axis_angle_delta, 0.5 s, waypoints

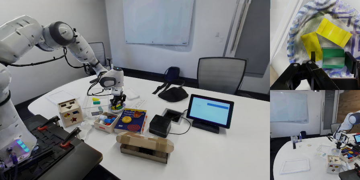R 643 -22 44, 5 14 -99, 93 -37 0, 55. Camera -60 -638 660, 75 48 -45, 52 -85 -4

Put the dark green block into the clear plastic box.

position: 0.3 -0.2 -0.8; rotation: -0.44 -0.02 0.90 1.0; gripper: 1.5
